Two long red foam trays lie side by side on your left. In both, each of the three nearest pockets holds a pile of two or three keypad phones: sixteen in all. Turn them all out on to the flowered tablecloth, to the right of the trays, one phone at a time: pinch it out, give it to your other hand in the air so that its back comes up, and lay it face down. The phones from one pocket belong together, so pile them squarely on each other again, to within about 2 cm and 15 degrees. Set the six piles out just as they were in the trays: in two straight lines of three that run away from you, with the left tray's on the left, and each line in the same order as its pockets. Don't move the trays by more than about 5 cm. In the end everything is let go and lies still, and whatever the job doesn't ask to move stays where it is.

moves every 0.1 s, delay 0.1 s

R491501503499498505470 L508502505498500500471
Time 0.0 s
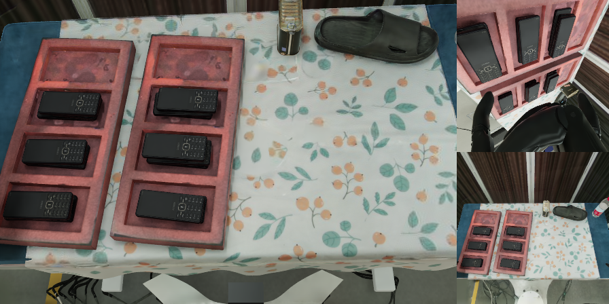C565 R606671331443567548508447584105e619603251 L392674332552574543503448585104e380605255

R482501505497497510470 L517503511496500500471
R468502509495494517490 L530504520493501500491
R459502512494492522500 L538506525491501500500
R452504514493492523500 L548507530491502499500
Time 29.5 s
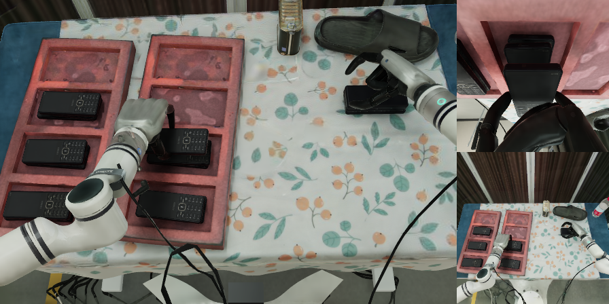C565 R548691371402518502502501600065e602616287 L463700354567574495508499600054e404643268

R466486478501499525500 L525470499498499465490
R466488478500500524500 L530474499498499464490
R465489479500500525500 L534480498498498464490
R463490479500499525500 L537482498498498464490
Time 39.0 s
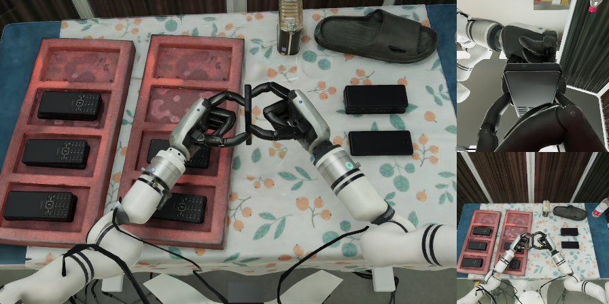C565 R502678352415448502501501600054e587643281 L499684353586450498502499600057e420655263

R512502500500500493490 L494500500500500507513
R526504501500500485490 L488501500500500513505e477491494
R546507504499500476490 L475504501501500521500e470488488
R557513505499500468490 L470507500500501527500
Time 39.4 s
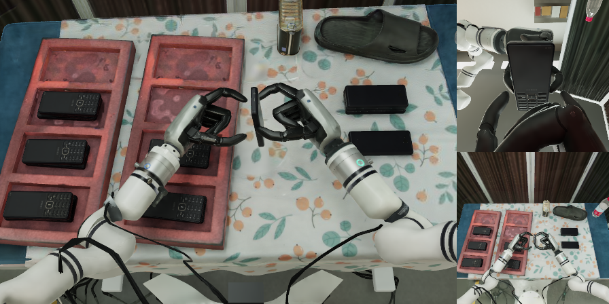C565 R511681352406467500500501600054e594635281 L495684353594467496503498600067e415653261

R562516507499501466490 L464510501501501530500
R560518506499501466490 L463513500501501530500
R557521505499501466490 L463518500501500531500
R555523506499500466490 L464519500502500531500
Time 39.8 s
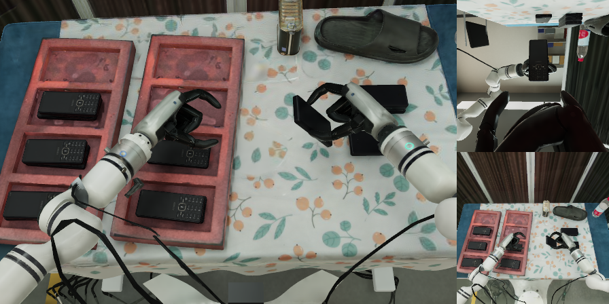C565 R536690354402519502502500600054e605618282 L481689353599511494507497600067e409650255

R551527505499500467490 L466521500502501530500
R550529506500500467490 L468523501501501530500e499499503
R542531505500500466490 L471526500501501530500e503501506
R537533506500500466490 L474527500503502532500
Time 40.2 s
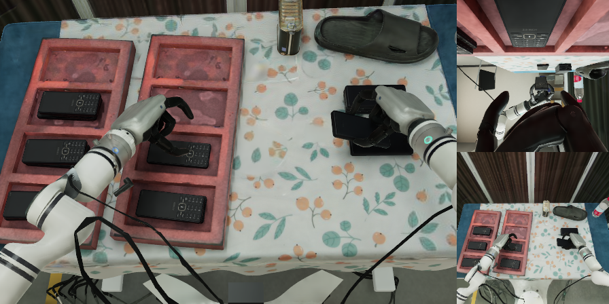C565 R558703356425566501502500600054e603610288 L468698353585552493509498600067e410651255

R522532504499500475490 L482527500502501531500
R514531503500500481490 L488526500502501530500e515506515
R507524502500500490490 L495521499501501523500e508501519
R502519501 L495517500501502520500
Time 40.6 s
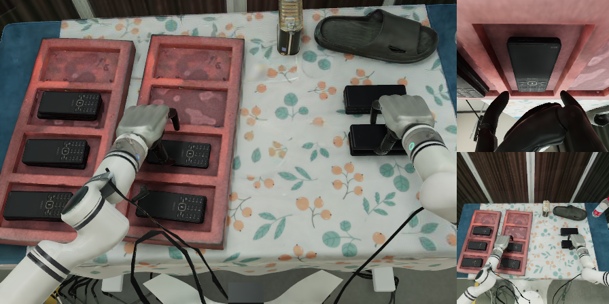C565 R565715357446584500501501600054e595614295 L463709353557582494512500599067e415653258

R502510501 L498509500501501510500
R502504499 L501503500e500499504
L498500500e497498504
L497500500
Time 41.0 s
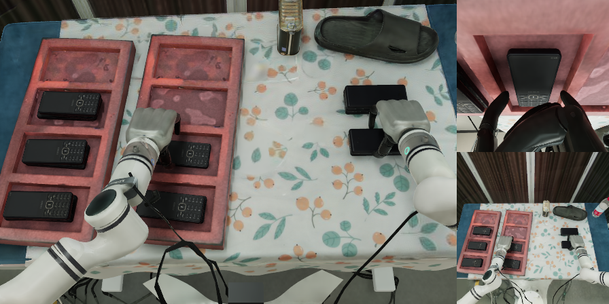C565 R565718358446584500501501600054e594616295 L463711353550586494513500599067e417654261

L498500500
hold
hold
hold
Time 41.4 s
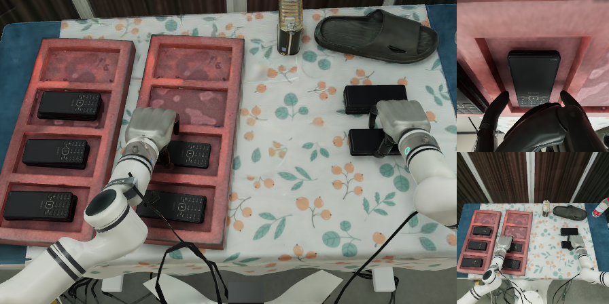C565 R565718358446584500501501600054e594617295 L462711353550587494513500599067e417654261

R500500501501500500514 L499507500500499500492
R500501501501500500514 L499513500500499500492
R500500500500500500521 L500513499499500500490e495496509
R500497500500500500516 L501508500500500500492e490492514
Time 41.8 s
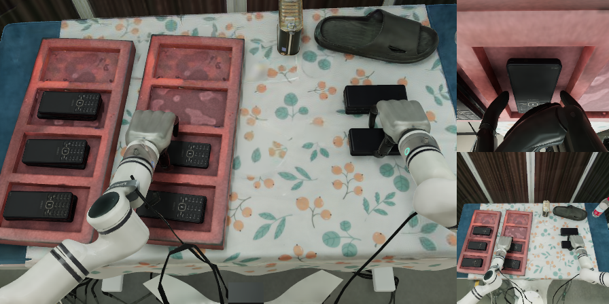C565 R565718358446584501502500600059e595616295 L462715352551586494511500599062e417654261

R499489500500500507509 L499504501500501502484
R498482501500500513505 L499502500500501501486
R497474499500501520500 L499501500500501500494
R490467498501500527500 L499502500500500500494e491491513
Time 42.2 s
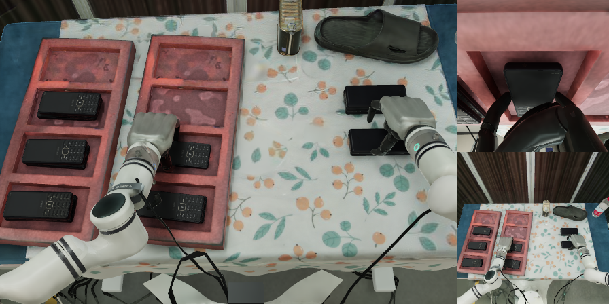C565 R562711358430572501502500600065e600614290 L462715353550587494512500599053e414651265

R486468497501500528500 L499496500500500500494e488488518
R484472496500500526500 L499490500500501502504
R479475496500500526500 L502480501500499493500
R476476496501500525500 L505473501499499484500
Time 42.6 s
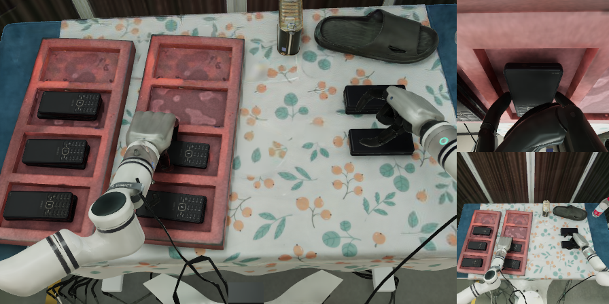C565 R553697356406535502502501600065e607614281 L463712352553585493512500599053e409648267

R473480496501500525500 L509468501498498474500e469478498
R469481496501499525500 L515465501498498467500e470479492
R468483496501499524500 L521466500498499466500
R466484496501500524500 L526469500498498465500
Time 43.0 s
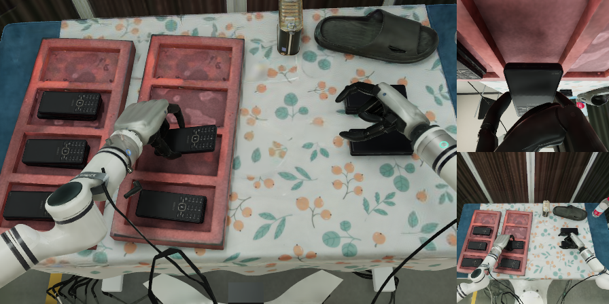C565 R541688355400498502502501600065e606621279 L469698353584554493509498600053e403644263

R464487495501500523500 L531474499498498464500
R462488495501500523500 L534477499497498464500
R462489495501500523500 L537480498496498463500
R460489496501499522500 L539481499497499463500
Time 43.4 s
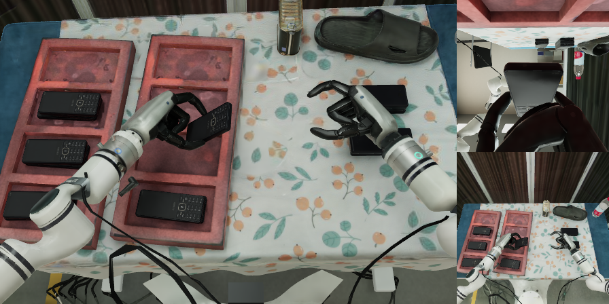C565 R526682353407464502502501600065e599632279 L482688353600506495505497600053e408649257

R459491496501499517500 L538486499497499463500
R458492497501499512500 L536488498497498463500
R461493498500500507500 L529493498497499470500
R464495499 L523494499497500476500
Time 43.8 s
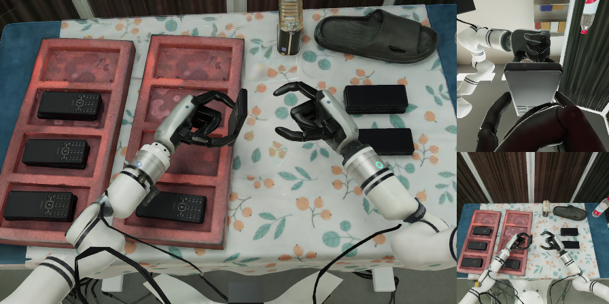C565 R511679352414448501501500600065e590641280 L496685353592460498501497600053e419655257

R473496499 L512497499498501487500
R479497499 L506498498498501495500
R489499500 L502498499
R495500499 L502499498
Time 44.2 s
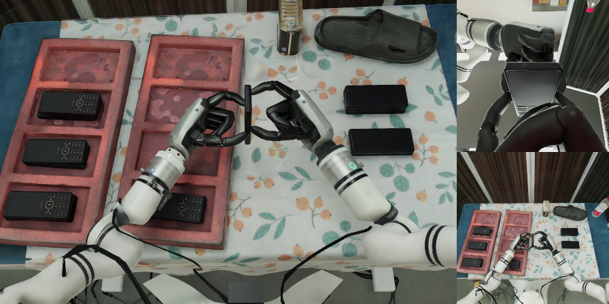C565 R503678352415447502501501600065e586644281 L498684353587451499500498600053e421655263

L501500498
L501500498
hold
Le497498505
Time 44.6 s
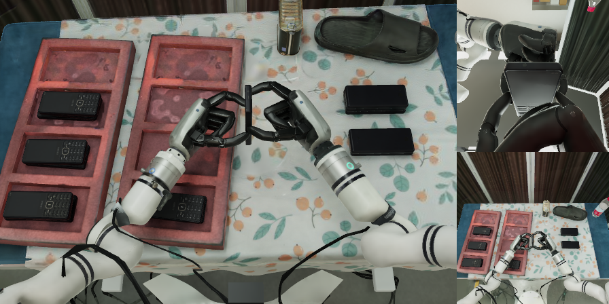C565 R503678352415447502501501600065e586644281 L498684353587450499501499600053e421655263

Le497498505
hold
hold
hold
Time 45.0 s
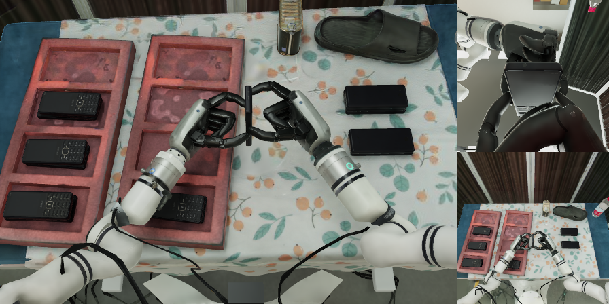C565 R502678352415447502501501600065e586644281 L499684352587450499501500600053e420655264

hold
hold
hold
R499499500500500500469
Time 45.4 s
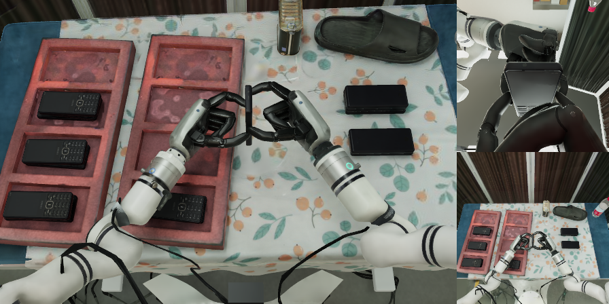C565 R502678352415447502501501600065e586644281 L499684352586450499501500600053e420655264

R498499500500500500469
R498499500500500500488
R499500500500500500492
R499500500500500500492 L501501500500501500529
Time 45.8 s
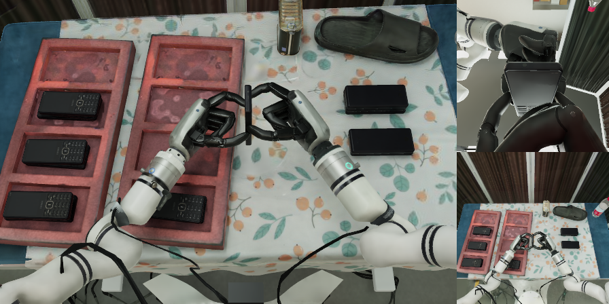C565 R502678352415447501501501600054e586644281 L498684352586450499501499600053e420654264

R500500500500500500492 L501501500500501500529
R512501500500500493490 L493501499501501506513
R525502500500500485490 L484503499501500512505e476490495
R546507504499501475490 L473505495501500519500e467487485
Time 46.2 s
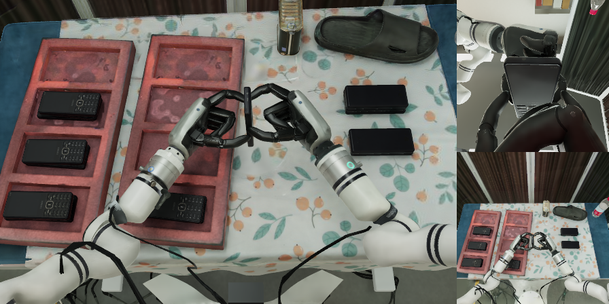C565 R506679352410457501501500600054e591639281 L497684352591458496502497600068e416653262

R558512505499501468490 L467507489499501523500
R563514506499501466490 L462510483500501525500
R560516506499500465490 L460513479501501526500
R558518506499500466490 L461516476501501526500
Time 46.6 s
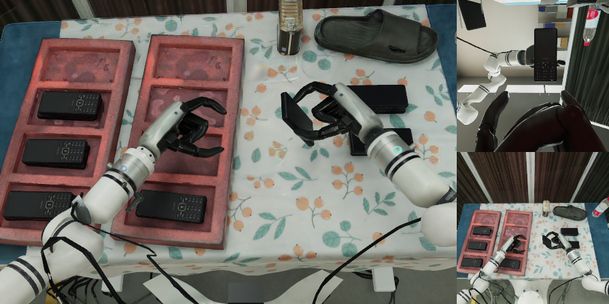C565 R529687354400507501501500600054e604622281 L484687345600493493507496600068e406648251

R555520506499500466490 L463517475500500526500
R553525505499501465490 L466519474500500526500
R550526505499501466490 L467520474501501526500
R544529505499500466490 L469523473501501526500
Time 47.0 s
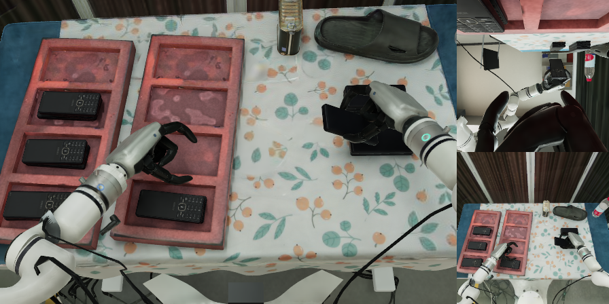C565 R552698356417555501502501600054e604609287 L470693335595531491510497599068e406646236

R539531506500500466490 L471525473501501526500
R525530504500500474490 L477527476501500526500
R516530502500500481490 L482527480501500526500
R508525501500500490490 L490523488500500519500e519506489
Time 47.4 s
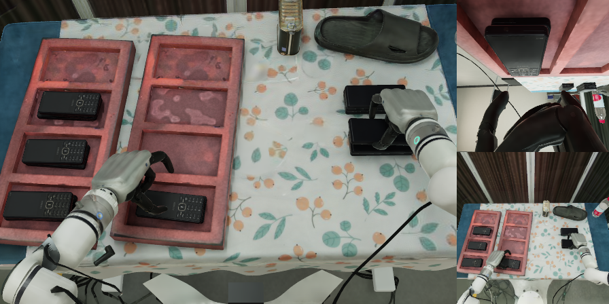C565 R564710357446584501501500600054e597609295 L460704325574566491513499599068e412647226

R503519501 L496519494500500513500e512505498
R503510501 L497512497501502509500
R503504499 L500505498
R502500500 L499502500
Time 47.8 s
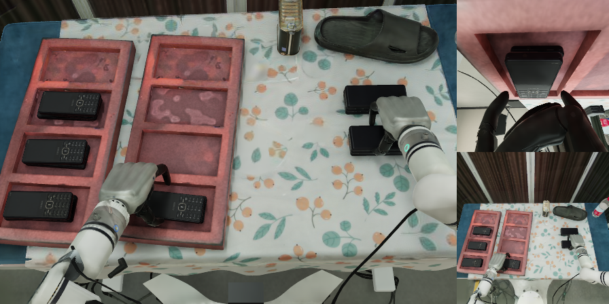C565 R565715358447585501502500600054e594614296 L459708323566574491514500599068e417649223

R502500500 L500502500
R502500500 L499502500
R502500500 L499502499
hold
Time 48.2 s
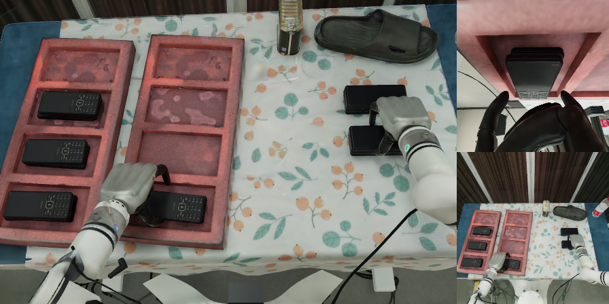C565 R565715358447585501502500600054e594614296 L459708323566574491514500599068e418649223

hold
hold
R501500500500500500514 L500507500500500500494
R501501500500500500514 L500514500500500500494
R501499500500500500521 L500512500499499500488
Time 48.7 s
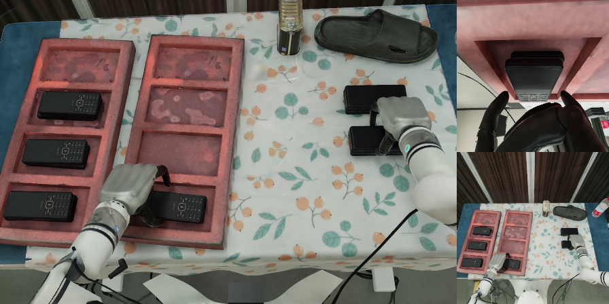C565 R565715358448585501502500600054e594614296 L459711323566575491514500599068e418649223

R500498500500500500516 L501507500500499500489
R498490500500500507509 L501503500500500500482
R497482500500500513505 L500502500500500500487e492498504
R496472498500500521500 L500501500500500500493e491498505
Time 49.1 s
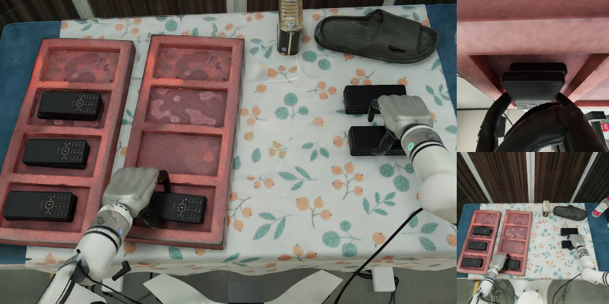C565 R564711358439579501502500600065e598612293 L460713324567573492512500599054e419650223

R490465497500500527500 L499502499500501502493
R487465496500500527500 L500495500500500500493
R483467496500500527500 L500490500
R479470495500500527500 L503477503499500492490
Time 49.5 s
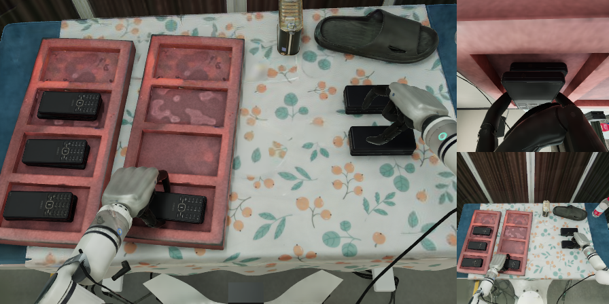C565 R556696356411546501502501600065e607609283 L459712323566574491513500599054e415648225

R478472496501500526500 L507467506499500485490e464485515
R474475496501500525500 L513461515499499476490
R471477496501499525500 L521459521499499469490
R468477496501499525500 L526459527499499466490
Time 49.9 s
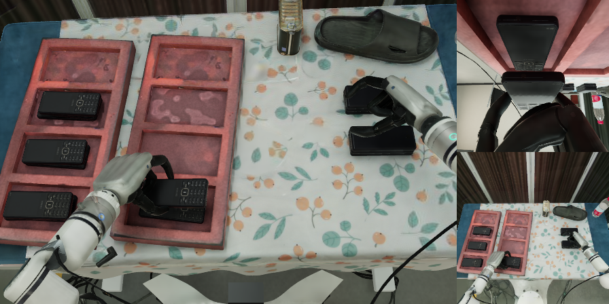C565 R545684355400508502502501600065e610614277 L465697328588547491511499599054e404644232

R467479496501500524500 L529463528499499465490
R464480496500500524500 L533466529499499465490
R463482496500500523500 L535468529498498465490
R462483496501500523500 L538470530498499465490
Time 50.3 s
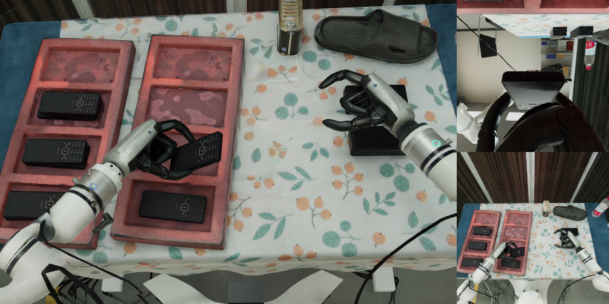C565 R531675354404473502502501600065e606623277 L477684340600497494506498600054e402645244

R460483496501499523500 L541472529498499464490
R458486497500499518500 L542477524498499464490e536524531
R457487497500500513500 L541480519499499464490e545524529
R460489498500500507500 L534488511500500473490
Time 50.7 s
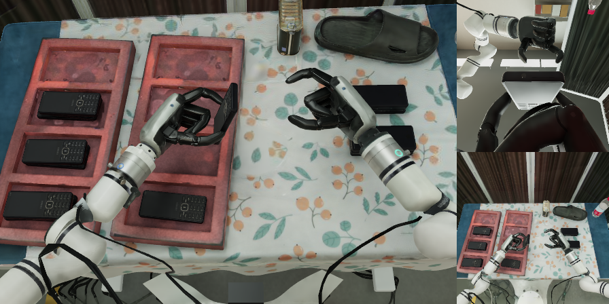C565 R515669352414449502502501600065e599634278 L492675351585448498501499600054e412652257

R462491498500499503500 L528491505499500479490
R470494499 L516494501500500489490
R477497499 L508497498500501496490
R488499499 L502498499
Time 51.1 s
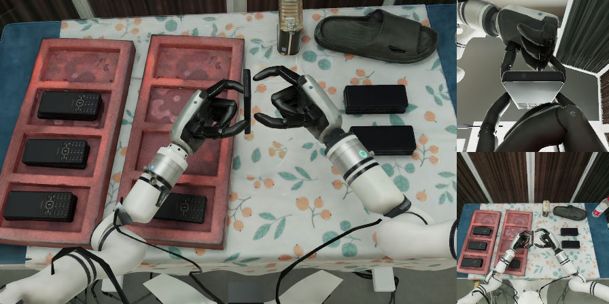C565 R504667352415448501501500600065e594638280 L498673353575434499500499600054e421655264

R494499499 L502498499e497497506
R498500500 L503498498e497497506
L502497498
L501498499
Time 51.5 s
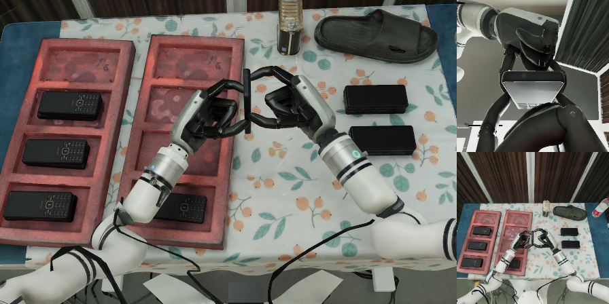C565 R503667352415447501501501600065e593639280 L499673353575433499501499600054e421654265

L500499500500501500504
hold
hold
hold
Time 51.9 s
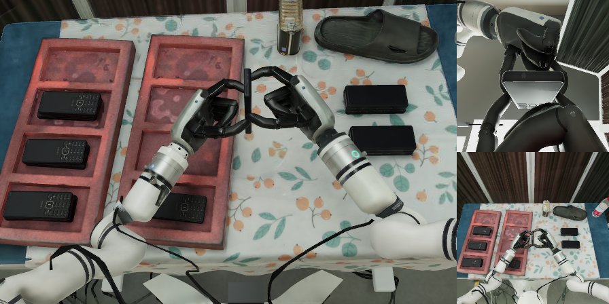C565 R502667352415447501501501600065e592639280 L499673353574433498502499600054e420654266

hold
R499500501500500500469
R498499501500500500469
R499499500500500500488
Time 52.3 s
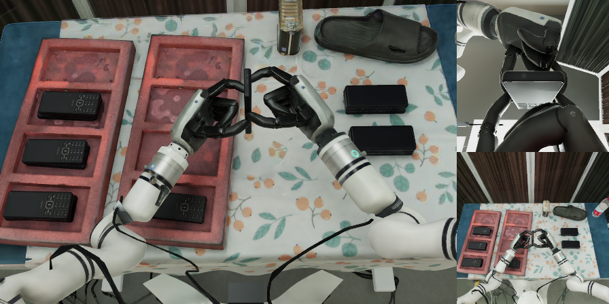C565 R502667352415447501501501600054e592639280 L499673353575433498502499600054e420654266

R499499500500500500492
R500499500500500500492 L501500500500500500528
R500499500500500500492 L501500500500500500528
R512502498500500494490 L494501499500500505513
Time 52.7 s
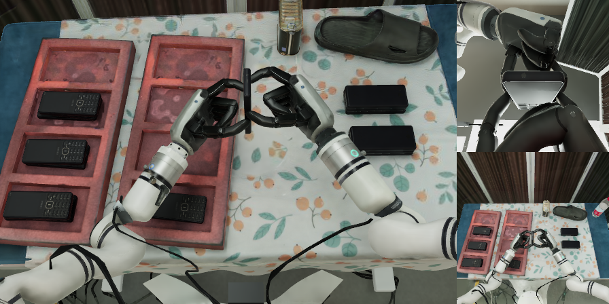C565 R502667352415447501501501600054e594638280 L499673353575433498502499600066e418653266

R524505497500500487490 L486502498501500511505e475488499
R542514493500501479490 L474508495501501519500e462482492
R551521489499500472490 L469512491500501524500
R554527487498501470490 L465517486501501527500
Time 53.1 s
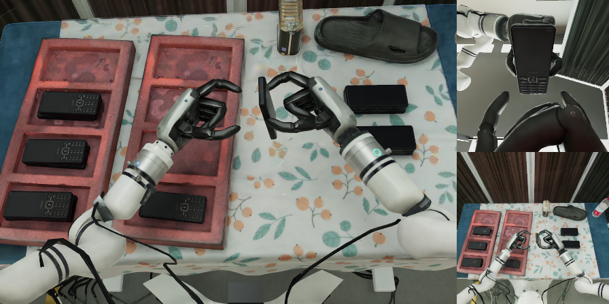C565 R516673349403475501501500600054e603628277 L492675350589455495504497600067e409649262

R552527485499501470490 L465520482501501526500
R549530483499500471490 L466524479501500526500
R549531484499500471490 L468524478501500526500
R547533484499501471490 L470525478500500526500
